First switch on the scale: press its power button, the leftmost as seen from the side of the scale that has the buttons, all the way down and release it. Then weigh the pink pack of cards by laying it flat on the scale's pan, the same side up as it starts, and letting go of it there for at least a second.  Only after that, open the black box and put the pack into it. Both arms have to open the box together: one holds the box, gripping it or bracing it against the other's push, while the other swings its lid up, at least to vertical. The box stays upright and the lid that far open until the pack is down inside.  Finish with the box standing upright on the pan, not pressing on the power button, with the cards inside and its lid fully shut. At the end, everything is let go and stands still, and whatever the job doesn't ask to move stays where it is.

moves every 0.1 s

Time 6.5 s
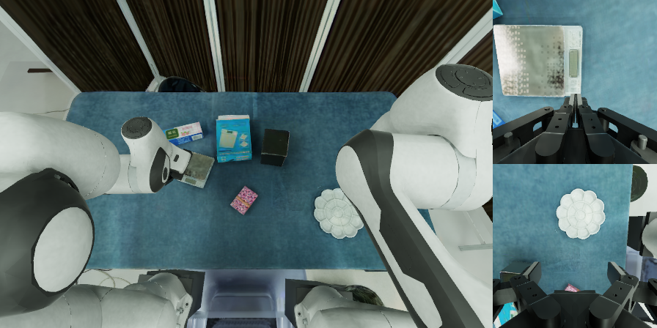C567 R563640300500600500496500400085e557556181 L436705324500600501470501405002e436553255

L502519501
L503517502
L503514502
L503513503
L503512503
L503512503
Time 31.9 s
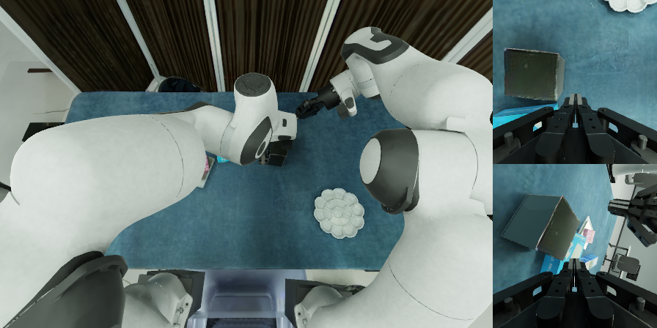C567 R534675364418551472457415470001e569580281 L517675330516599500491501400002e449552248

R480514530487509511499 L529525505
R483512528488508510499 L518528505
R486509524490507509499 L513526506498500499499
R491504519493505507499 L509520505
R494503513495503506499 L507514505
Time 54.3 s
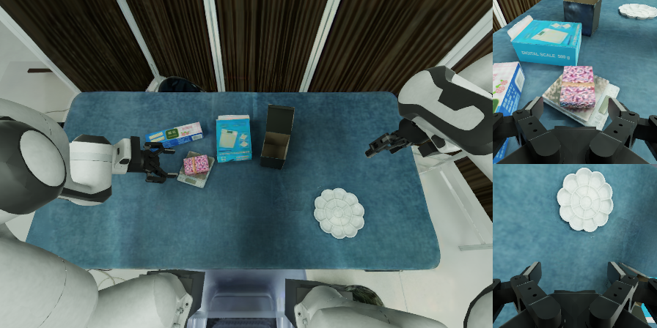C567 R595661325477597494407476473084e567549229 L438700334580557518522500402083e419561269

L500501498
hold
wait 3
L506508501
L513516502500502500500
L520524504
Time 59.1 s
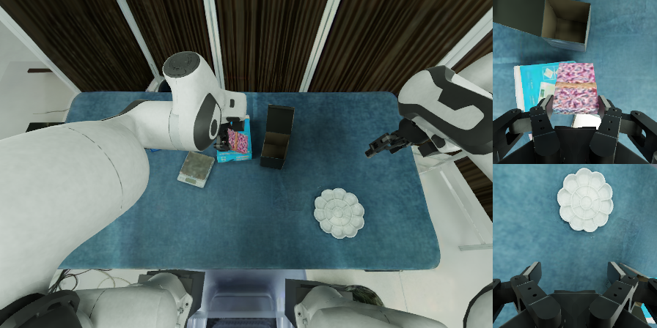C567 R595661325477597494407476473084e567549229 L487665341517598508495509401056e443549237

L537500509497502518490
L536500510497501517490
L536499512498501518490
L535499513498501518490
L534498513498501518490
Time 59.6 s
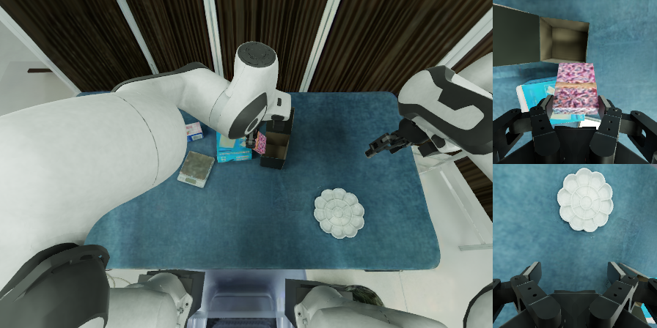C567 R595661325477597494407476473084e567549229 L505664342498600505488505401056e446552249

L534497514499500518490
L530497515500500518490
L524496516501499516490
L518496516501499514490
L509495515502498512490
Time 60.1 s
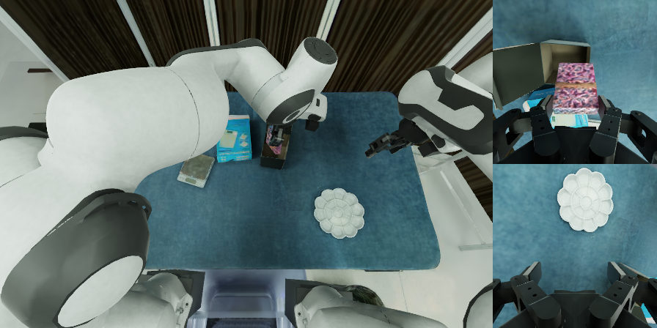C567 R595661325477597494407476473084e567549229 L520665344484599503483500402056e452558263

L502497515502497511490
L498498514503497510490
L495499513504497509490
L494499512504497509490
L492498512504497509490
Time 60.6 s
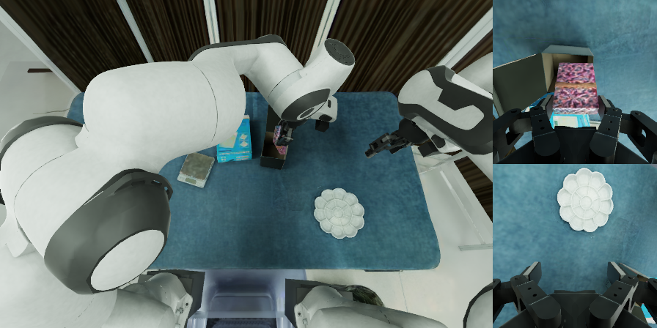C567 R595661325477597494407476473084e567549229 L525667345479598501482497402056e455563269

L492498512504497509490
L492497513505497509490
L491495513505497508490
L489494512505497507490
L486492512505497506490
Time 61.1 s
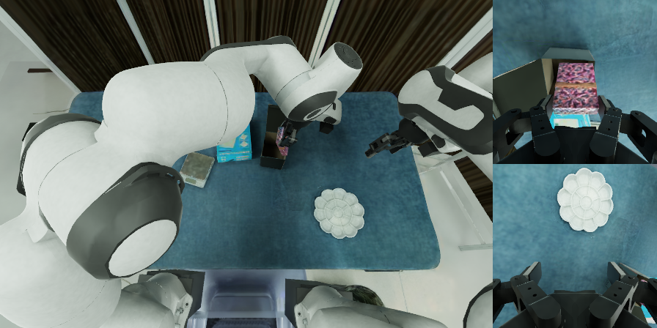C567 R595661325477597494407476473084e567549229 L528669345476597501481496402056e457565271

L484490512505496506490
L483490511505496506490
L484490511505497506490
L487491509505497505490
L491493505503498503490
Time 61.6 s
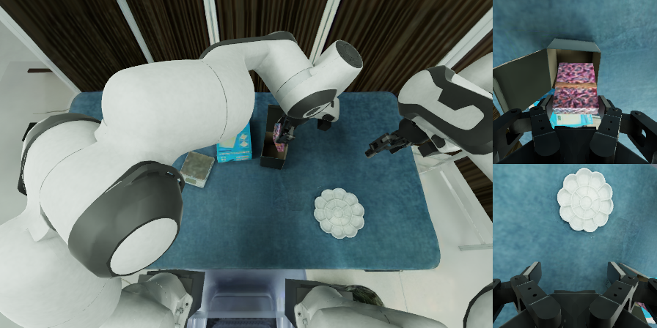C567 R595661325477597494407476473084e567549229 L525668348472596504484499401056e457565272

L495495501
L497497499
L498498499
L498498498
L498498498
L498498498
L498498498
L498499498
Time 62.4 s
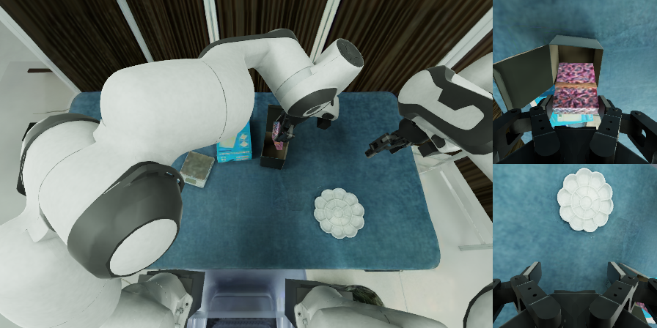C567 R595661325477597494407476473084e567549229 L524667348471596504484500401056e457565271

L498500498
L498501498
L499501498
hold
hold
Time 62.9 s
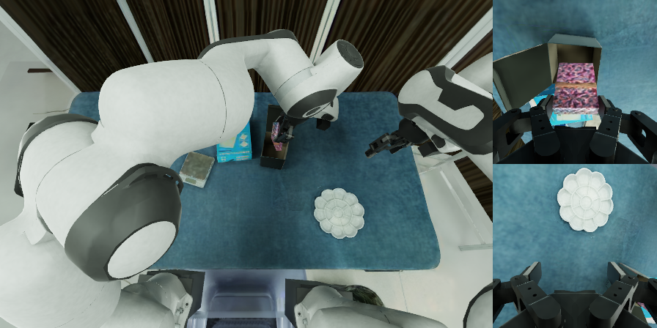C567 R595661325477597494407476473084e567549229 L523667348470595504484500401056e457565271

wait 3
L501513501
L501525502
L502539502
L504549504
L506543504
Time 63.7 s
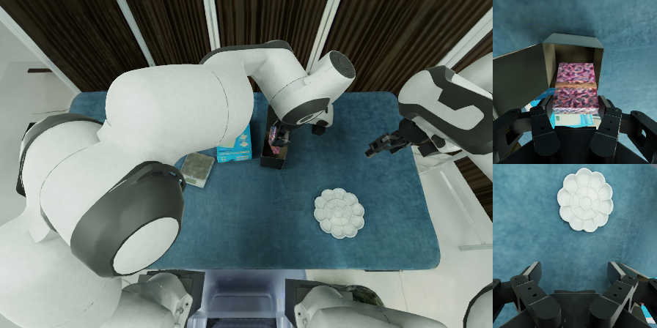C567 R595661325477597494407476473084e567549229 L522674347470595505484500401056e458566272

L508545505
L508545505
L508539505
L507534504
L507523504
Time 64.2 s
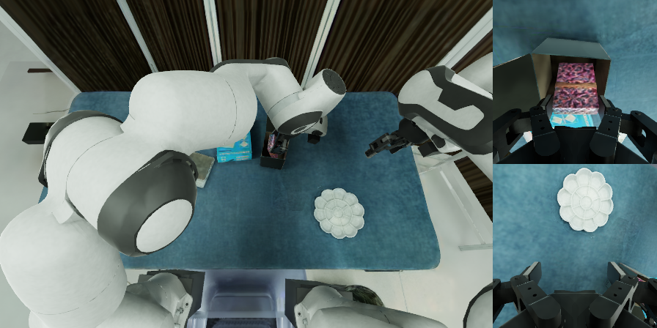C567 R595661325477597494407476473084e567549229 L522686347470595504484499401056e460570276

L507515505
L507514505
L507516505
L507523505
L506529504
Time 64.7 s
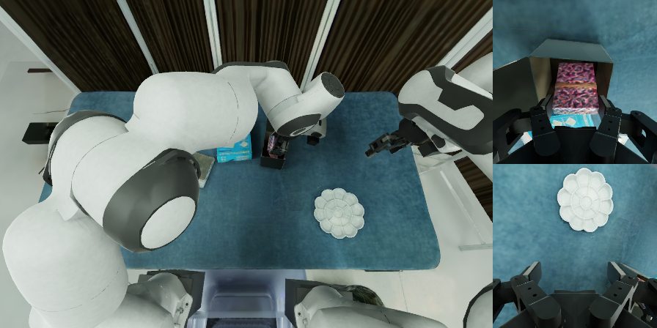C567 R595661325477597494407476473084e567549229 L522689347470595505484500401056e460571277

L506527504
L506522504
L507515504500500499514
L507511505
L507509505
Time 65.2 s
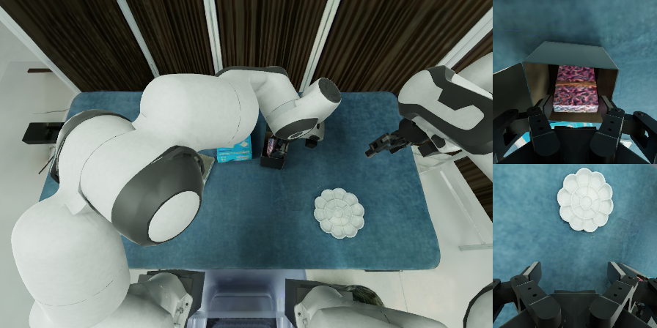C567 R595661325477597494407476473084e567549229 L522693347471595505483500401065e461572279

L506508504
L506508503500499499490
L506507503500499499490
L505507502500499499491
L503507502
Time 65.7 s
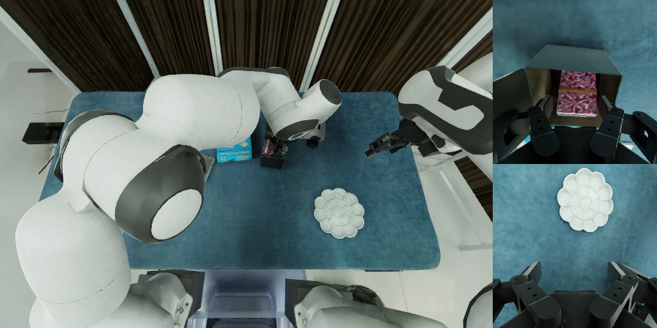C567 R595661325477597494407476473084e567549229 L524694348471596505484501401060e461573280

L502504502
L501500502
L500498501
L499497500
L499498500
L499498499
L499496499
L499494499
L499483499
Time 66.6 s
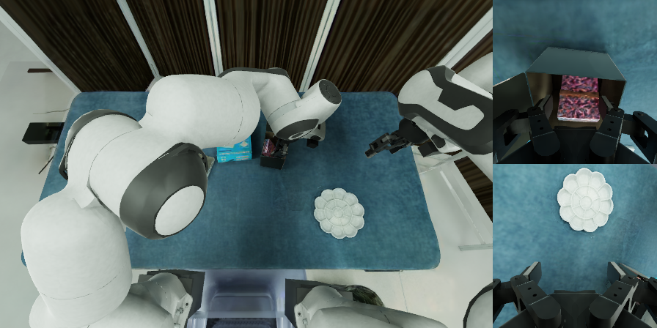C567 R595661325477597494407476473084e567549229 L524695349472596505484501401060e461574280

L498472499
L497469492498501497472
L494468484497501493472
L491475475496501488474
L488484469495501486489
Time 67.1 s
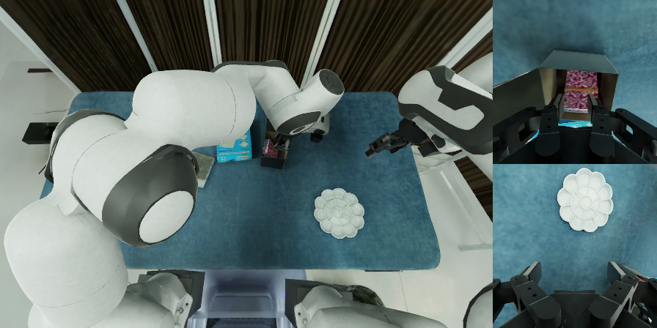C567 R595661325477597494407476473084e567549229 L527688349478598505485502401032e459571278

L485490467495501486500
L485494471496501490500
L487495473497501492500
L490495475497502492500
L492495475497502492500
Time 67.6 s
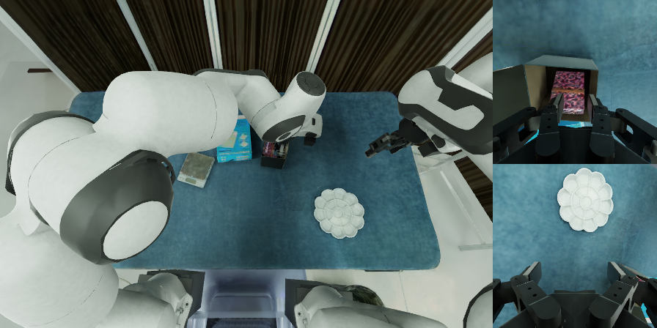C567 R595661325477597494407476473084e567549229 L525687343490600503485501401032e453565273

L490495477497502492500
L489494478497501492500
L488494478497501492500
L489494481498501495500
L489494484498501497500
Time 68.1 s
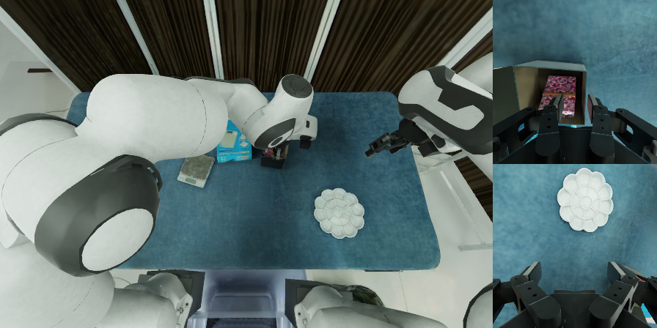C567 R595661325477597494407476473084e567549229 L524687339498600501485501401032e450563271

L491494487
L493495488
L493495489
L493495489
L492495491
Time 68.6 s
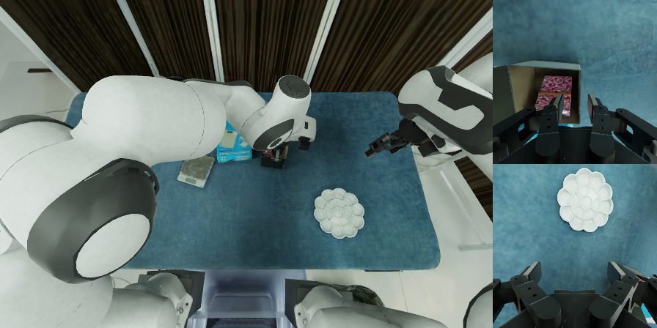C567 R595661325477597494407476473084e567549229 L524687337500600499484499401032e450562269

L494496494
L496497496
hold
hold
L503502501
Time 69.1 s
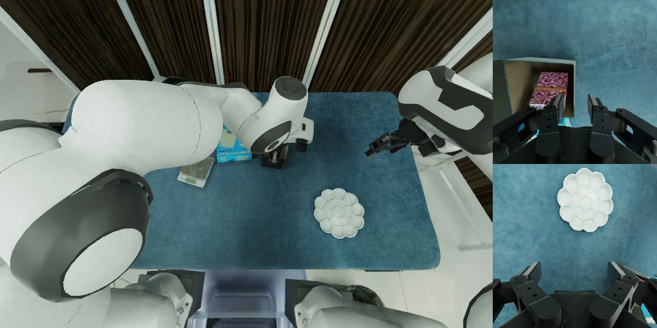C567 R595661325477597494407476473084e567549229 L522685336500600500484500401032e449560267

L503502502
L502502502
L502502502
L502502502
L502502502
L502502502
L502502502
L502502502
L502502502
L502502502
L502502502
L502502501
L501501501
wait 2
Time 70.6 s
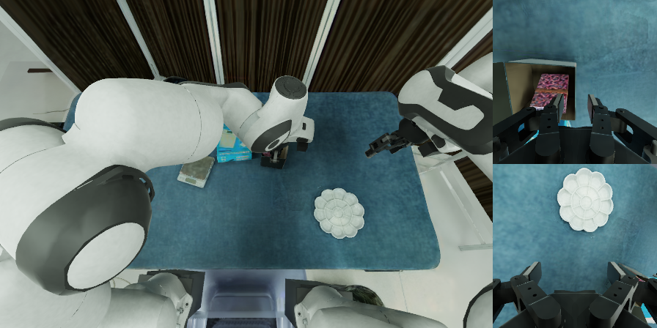C567 R595661325477597494407476473084e567549229 L523686336500600499484499401032e450561268

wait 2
L501510501
L502520502
L503531502
L503540503
L502533503
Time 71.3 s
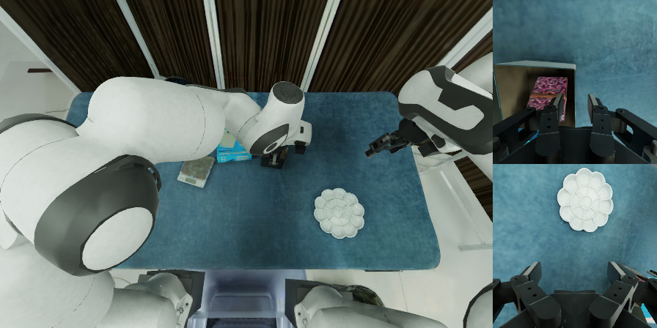C567 R595661325477597494407476473084e567549229 L523693336501600498483498401032e450563271

L502521503502499501500
L502509504503498502500
L502501505504498502500
L501497505504498502468
L501498504504499502468
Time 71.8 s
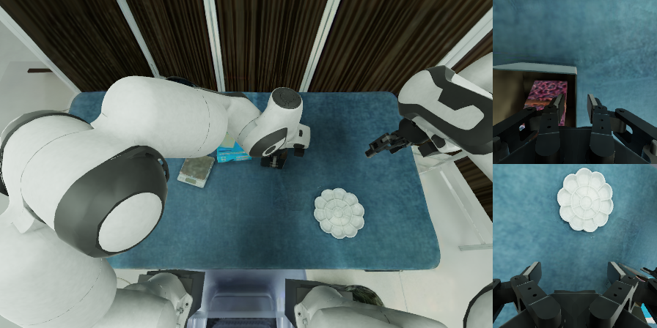C567 R595661325477597494407476473084e567549229 L523697336501600498484498401023e451566275

L500499502503499502469
L499499501502499501484
L498499500
L498499500
L498499500
L498499500
L498499500
L498499500
L498499500
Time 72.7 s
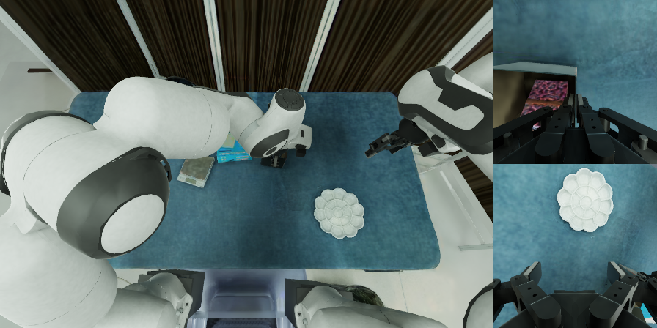C567 R595661325477597494407476473084e567549229 L524697337500600499485499401003e452565274

L498485500
L497471500
L497451497500495501497
L496435493500490501497
L492425488499483500497
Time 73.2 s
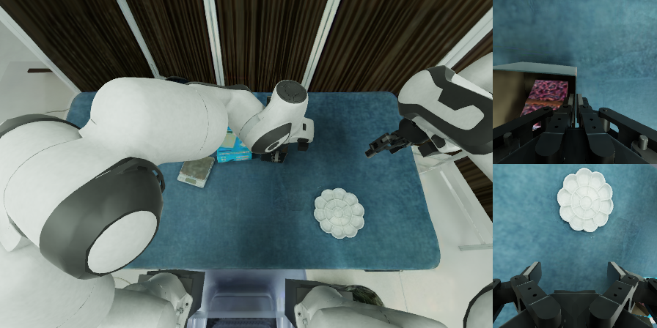C567 R595661325477597494407476473084e567549229 L524687339500600502491502400003e451562269

L488423484498479500497
L476438482498476500497
L465454481497475500497
L455474481497475499497
L449487481496475499497
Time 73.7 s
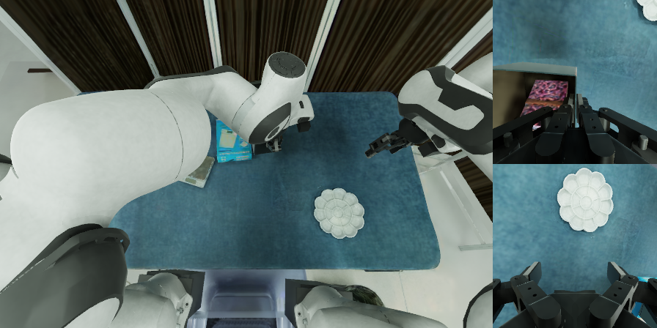C567 R595661325477597494407476473084e567549229 L515668337499600503521503402003e448553253

L458495483496481499497
L458497485497481499497
L459497485498480498497
L467497486498483498497
L463496487499481498497
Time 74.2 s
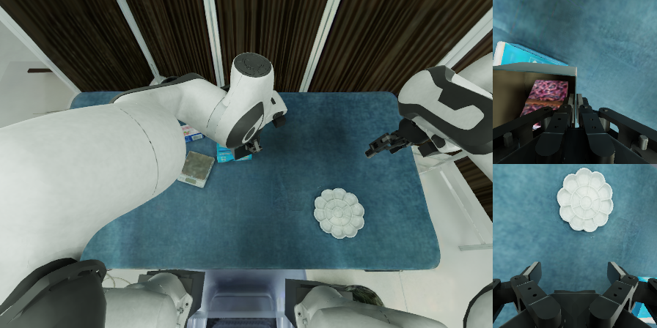C567 R595661325477597494407476473084e567549229 L499668335498600501544502410003e445550244

L460495487499479498497
L467495488499483498497
L464495487499482498497
L461496487499480498497
L468496488499483497497
